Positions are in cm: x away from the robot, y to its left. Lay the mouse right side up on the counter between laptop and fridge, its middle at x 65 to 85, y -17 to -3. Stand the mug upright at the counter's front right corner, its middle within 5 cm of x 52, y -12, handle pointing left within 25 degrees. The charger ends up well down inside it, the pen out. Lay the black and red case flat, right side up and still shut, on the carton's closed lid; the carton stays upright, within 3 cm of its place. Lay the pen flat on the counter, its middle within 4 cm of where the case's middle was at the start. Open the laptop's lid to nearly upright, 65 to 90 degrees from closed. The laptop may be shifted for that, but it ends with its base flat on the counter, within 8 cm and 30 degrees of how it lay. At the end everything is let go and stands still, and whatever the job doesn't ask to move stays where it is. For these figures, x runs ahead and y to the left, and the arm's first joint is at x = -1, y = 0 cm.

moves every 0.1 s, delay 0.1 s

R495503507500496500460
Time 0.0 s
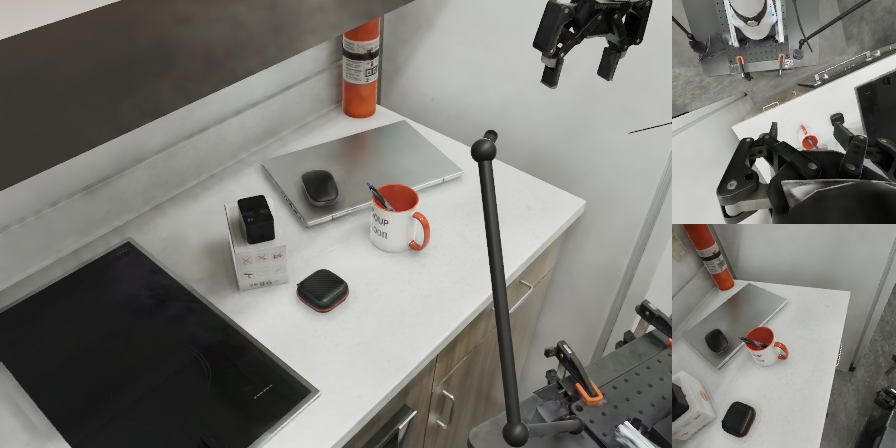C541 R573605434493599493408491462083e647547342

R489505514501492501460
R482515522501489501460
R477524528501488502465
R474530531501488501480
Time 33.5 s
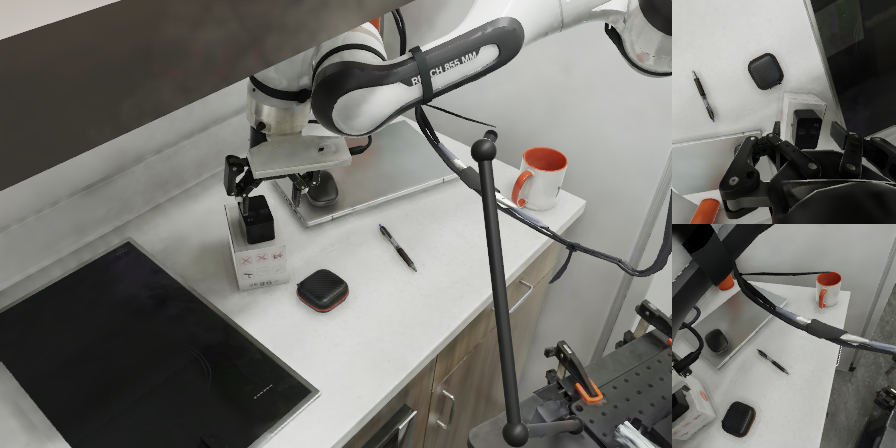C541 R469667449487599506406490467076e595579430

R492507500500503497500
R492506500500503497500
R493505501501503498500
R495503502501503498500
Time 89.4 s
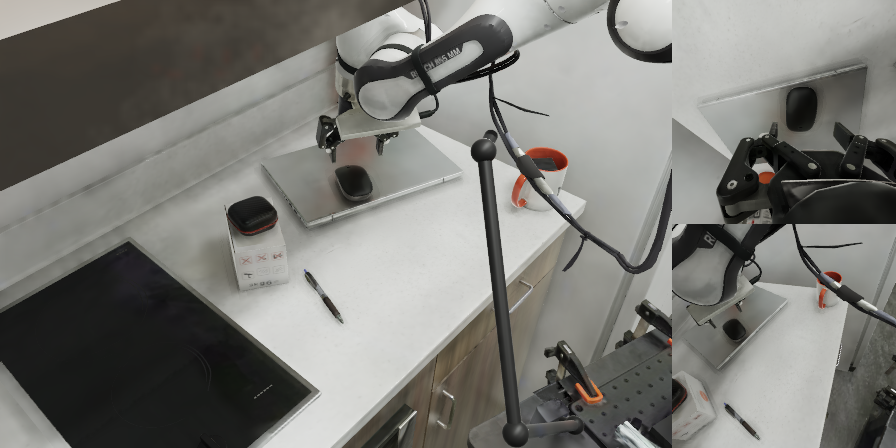C541 R507682506498598520402502478083e592571422

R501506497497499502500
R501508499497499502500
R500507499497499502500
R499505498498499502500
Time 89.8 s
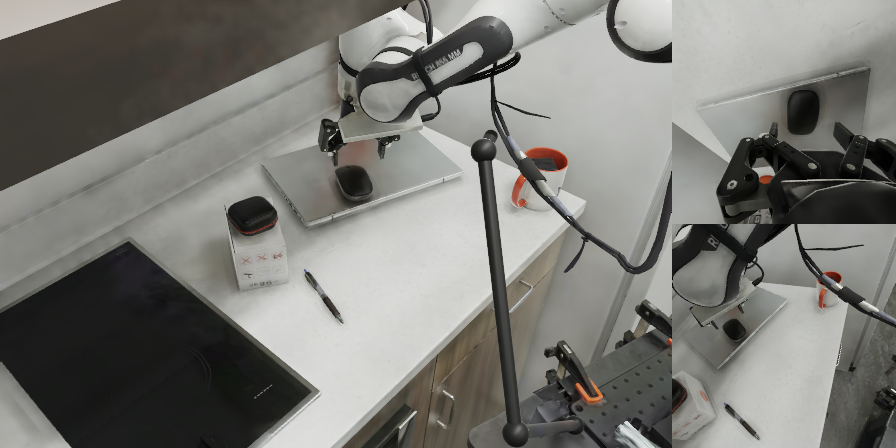C541 R508684506497598519402502478083e593572422

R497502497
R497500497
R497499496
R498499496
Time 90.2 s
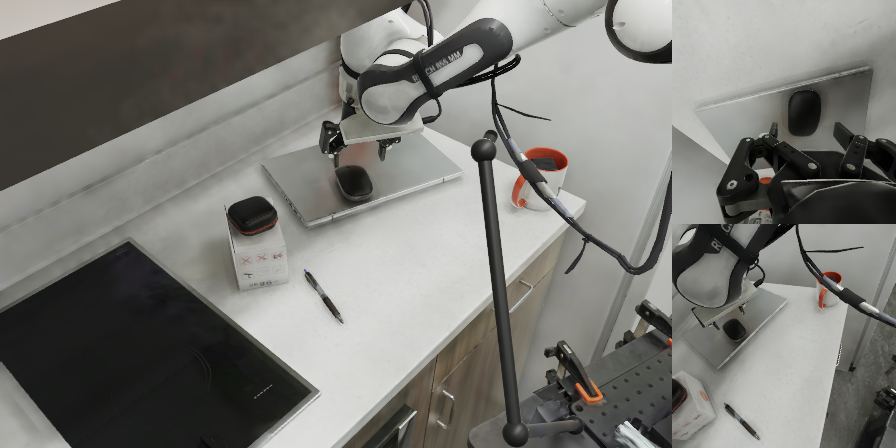C541 R508685506497598518402501478083e593572423

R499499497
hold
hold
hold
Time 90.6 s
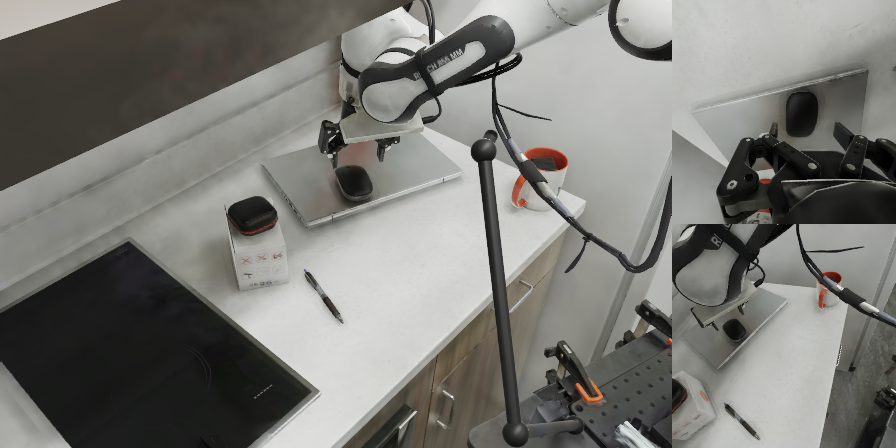C541 R507685505495598517403499477083e594572424

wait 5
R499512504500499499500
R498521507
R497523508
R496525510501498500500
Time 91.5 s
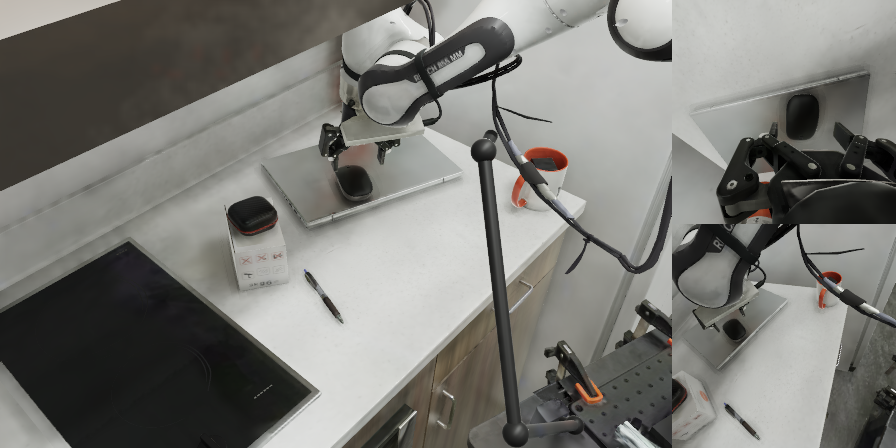C541 R507688504495599516403499477083e593573425

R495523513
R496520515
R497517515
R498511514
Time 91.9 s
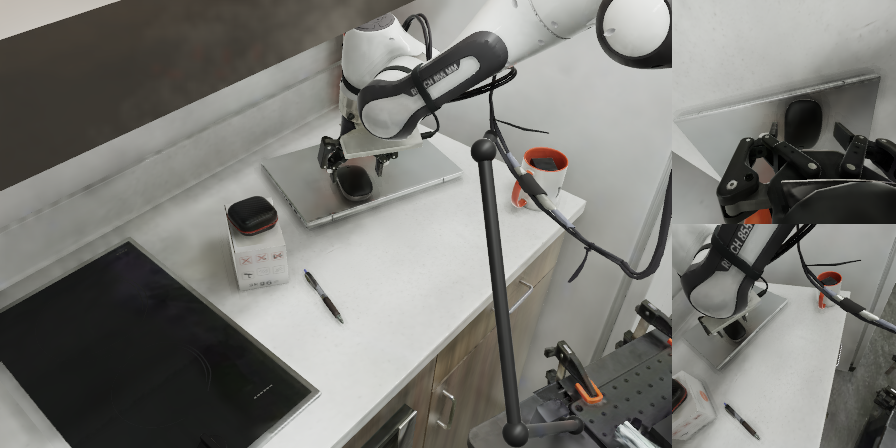C541 R507694505494599515403498476083e592576426

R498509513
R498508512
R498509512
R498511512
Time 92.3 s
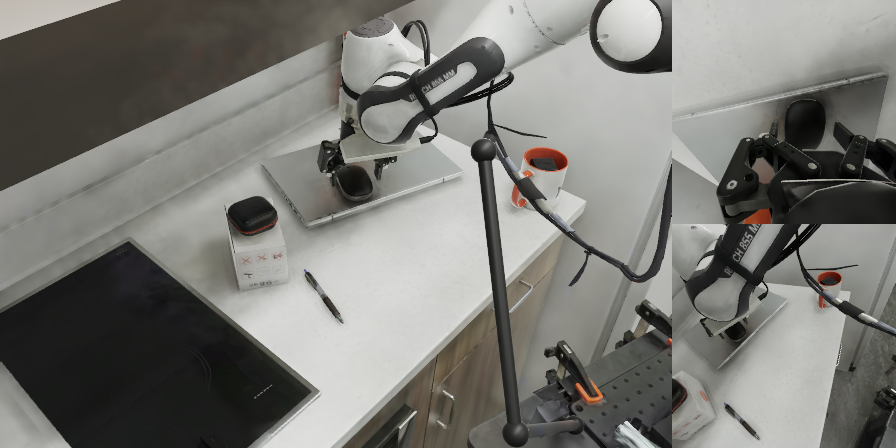C541 R506696506494599515403498476083e592579428

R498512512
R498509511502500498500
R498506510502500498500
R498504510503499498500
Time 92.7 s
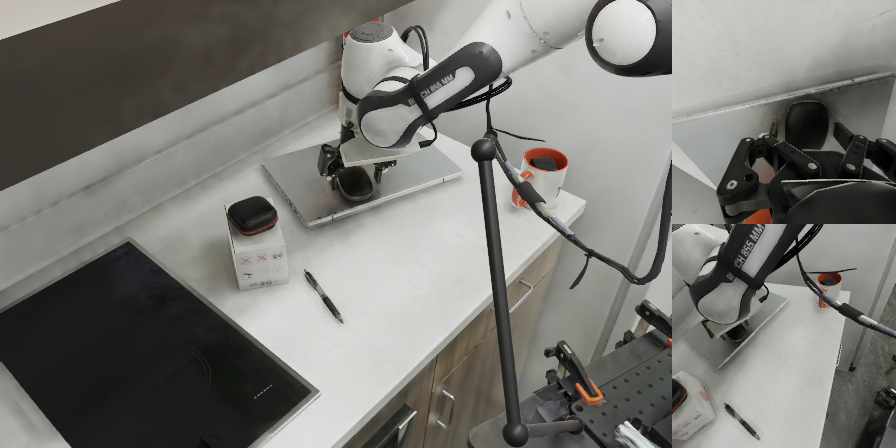C541 R506699506494599515403498476083e591580428

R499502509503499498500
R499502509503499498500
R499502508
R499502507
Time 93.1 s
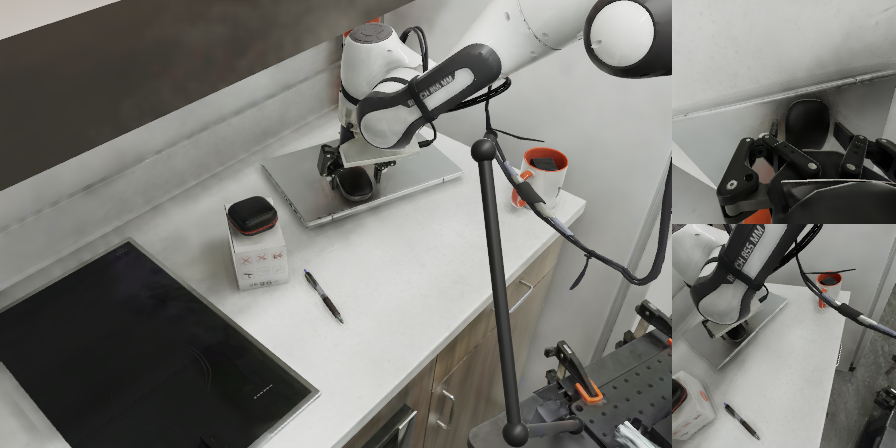C541 R506699507495599515403499475083e591581429

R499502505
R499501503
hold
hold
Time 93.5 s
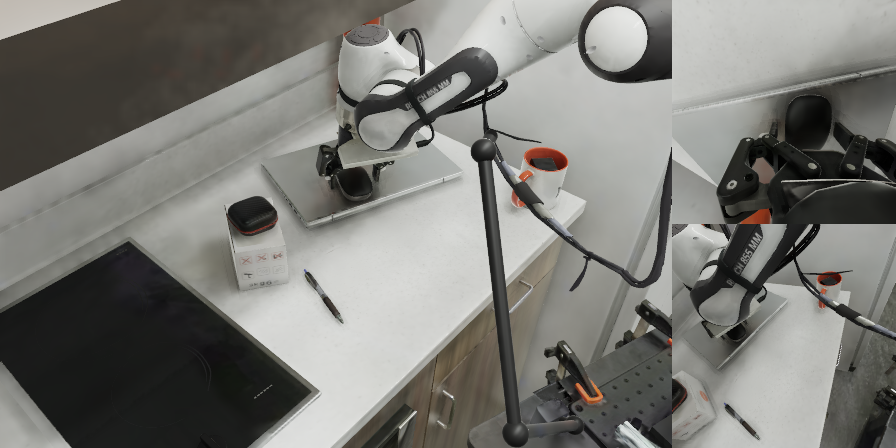C541 R506700509495598517403500474083e590582429

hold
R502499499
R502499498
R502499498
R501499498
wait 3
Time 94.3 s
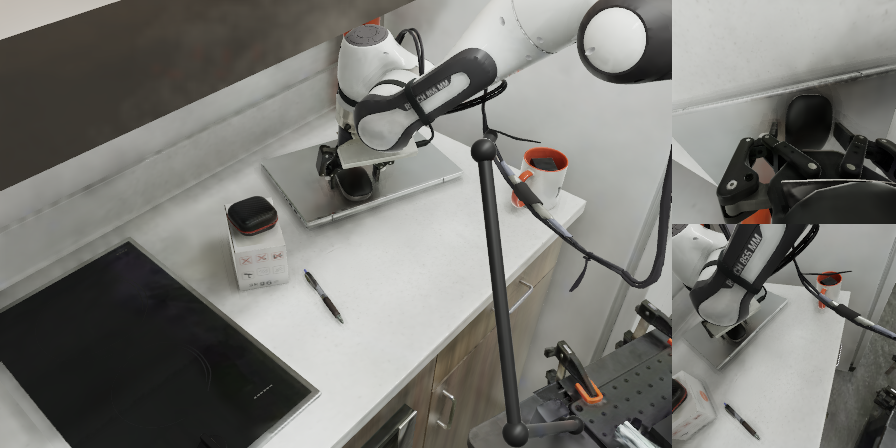C541 R506700509496598517403500475083e590582429

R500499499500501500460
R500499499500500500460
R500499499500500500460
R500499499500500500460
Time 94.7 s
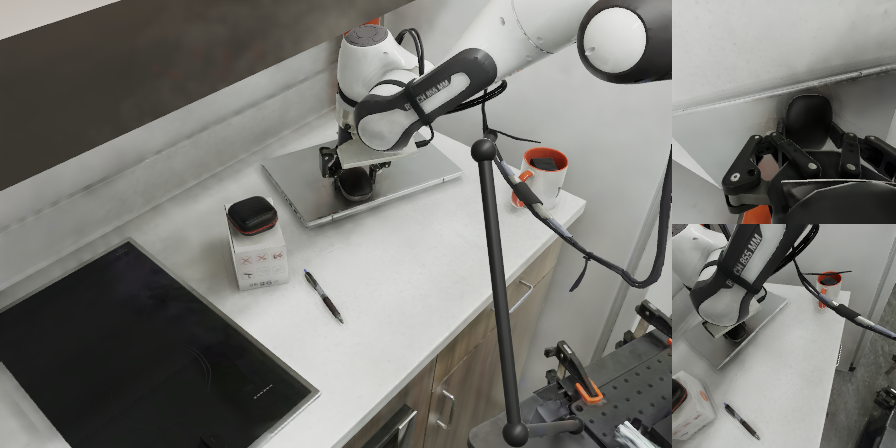C541 R506700509496598517403500475065e590582429

R501499499499500500460
R501499499500500500460
R500499499500500500460
hold
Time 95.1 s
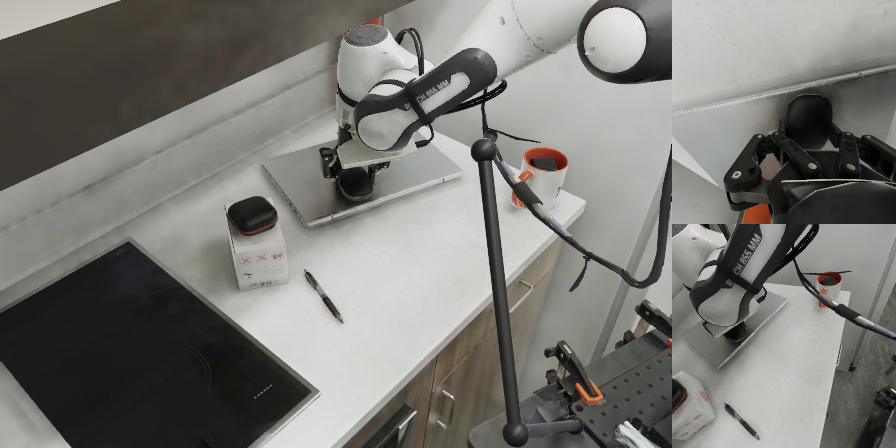C541 R506700509496598517403500475063e590582429

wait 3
R503485501500499500490
R507470502500498500490
R520468508500495500490
R533471512500493499490
R544478514499491499490
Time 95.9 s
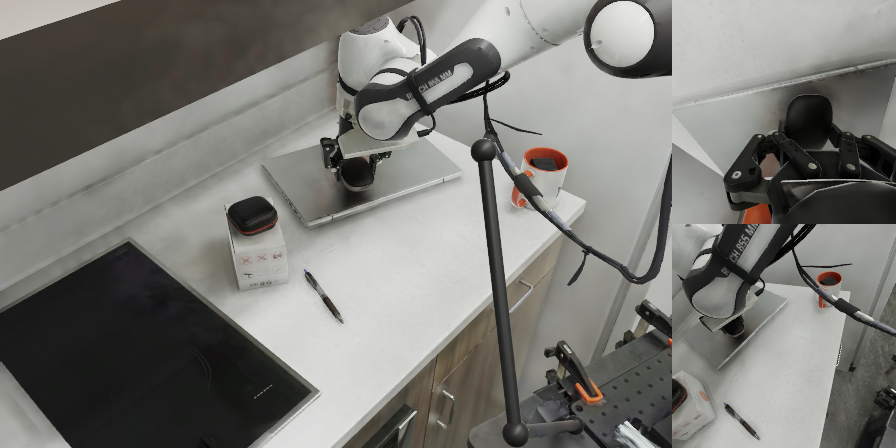C541 R507693511496598519403501474063e591579428

R538489509498492500490
R538494508498492500490
R537497508498492501490
R539497511499491501490
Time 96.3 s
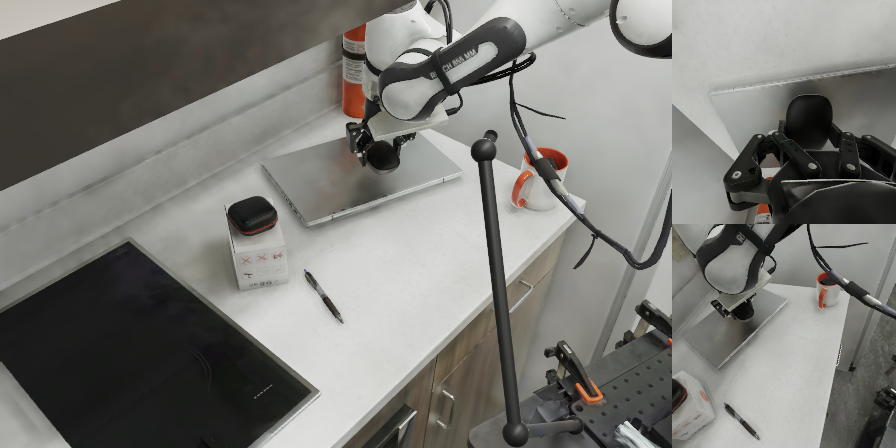C541 R521689516498598518405504468063e599573428

R531497509499492502490
R533497510500492502490
R534498511500492502490
R538498513500491502490
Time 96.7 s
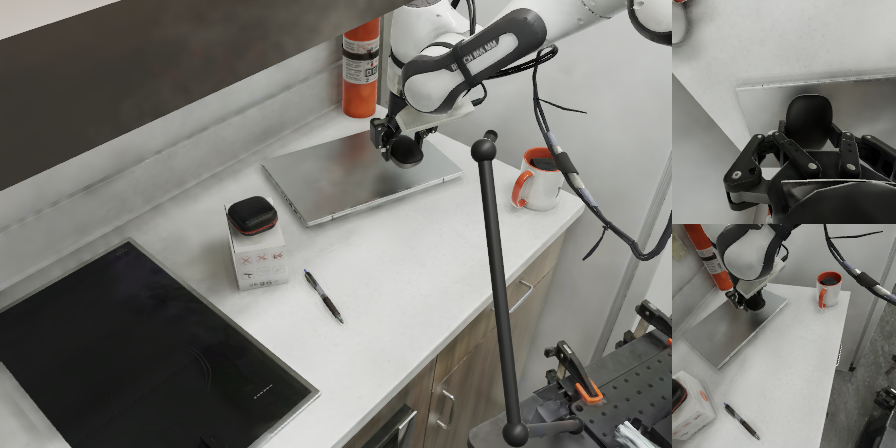C541 R533689520498598518408505462063e604571429

R530498510500492502490
R532498511500492502490
R533499512500492502490
R537499514500492502490
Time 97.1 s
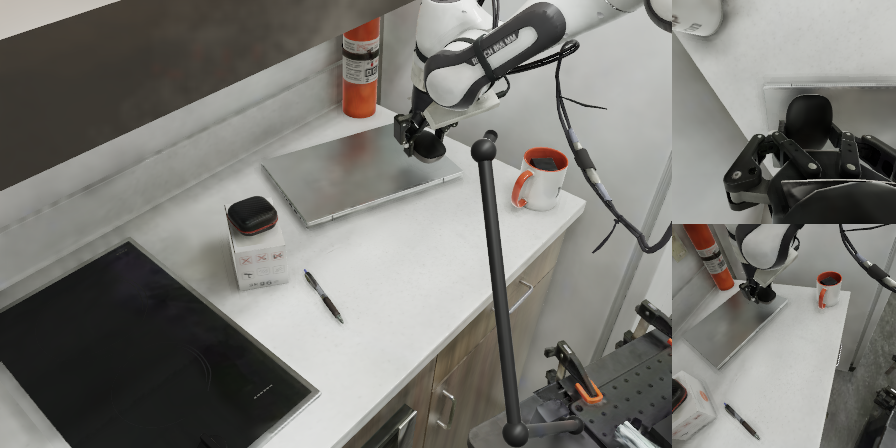C541 R544689525499598518410507457063e609569430

R530499511500493503490
R532501512500493503490
R533502512500492503490
R536503514500491502490
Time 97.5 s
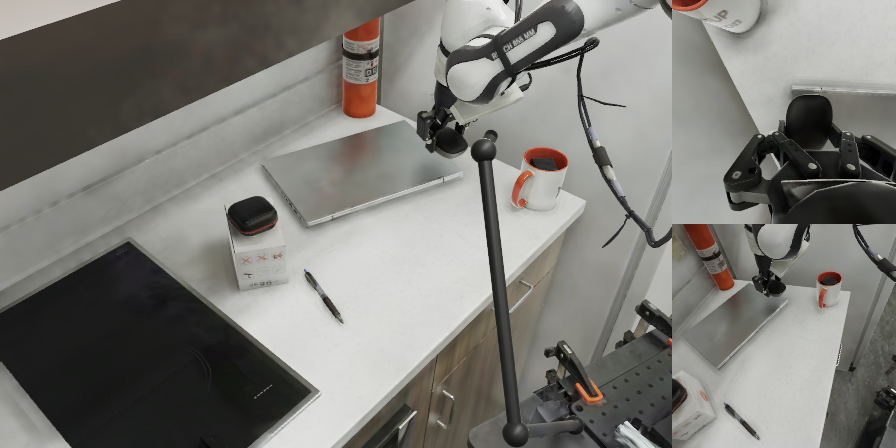C541 R554689529499598518412507452063e613569431

R528502511500493503490
R528506512500492503490
R527510512500492503490
R526513512500491502490
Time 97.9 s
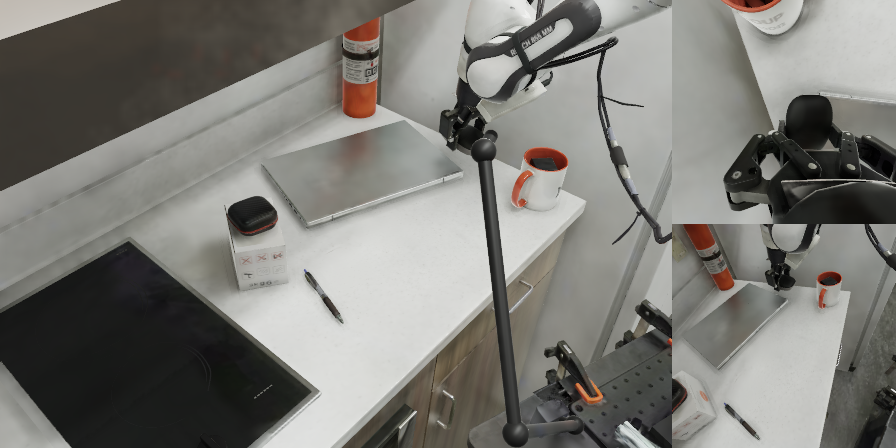C541 R565691532499598518416508447063e618569432

R517519510500493503490
R507524507500495503490
R499526505501496504490
R495525505501496503490
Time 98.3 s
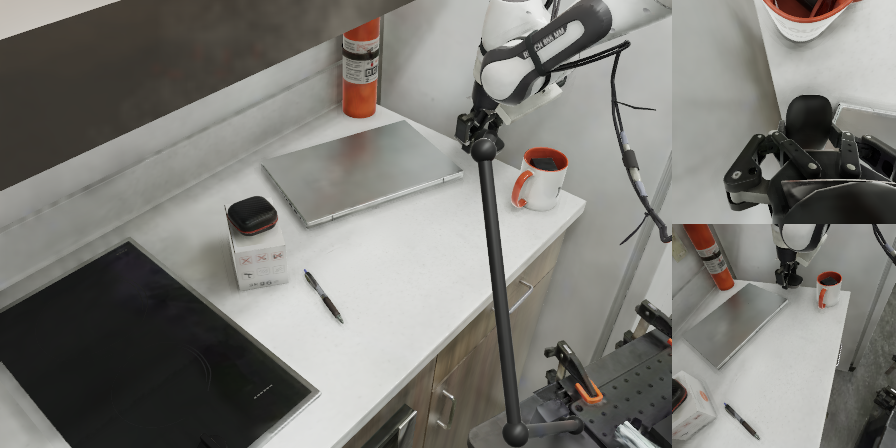C541 R572694534498599517418508443063e621570433

R496520506501496503490
R498517507501497502490
R499514508502497502490
R500513509502497502490
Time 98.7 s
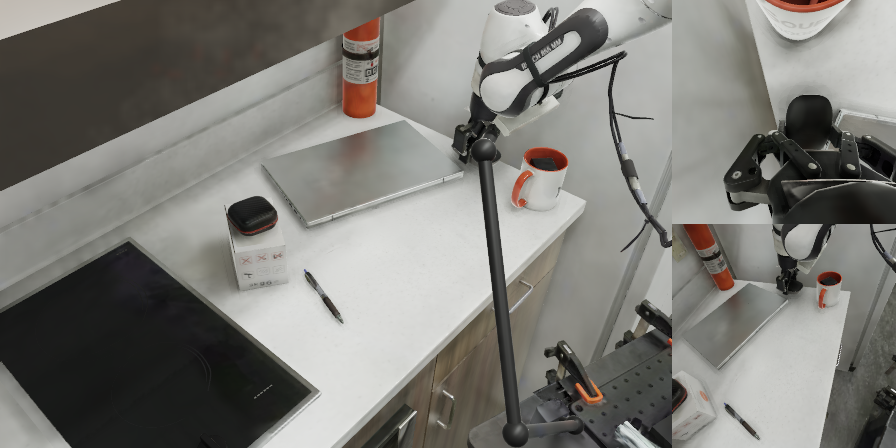C541 R571700533497599516419507442063e621572435

R500514510502498502490
R500515509502498501490
R500513510502498501490
R499510510502498501490
